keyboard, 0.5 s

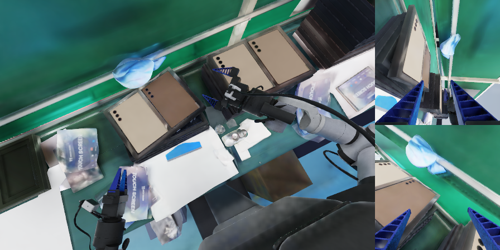R 90 600 304, -85 21 48, 37 -42 83, 103. L -242 629 -38, 2 14 99, 1 -99 14, 49. Camera 866, 0 98 22, 100 0 0

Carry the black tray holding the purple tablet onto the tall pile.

R> a29 f37 s27 i9 q11 l25
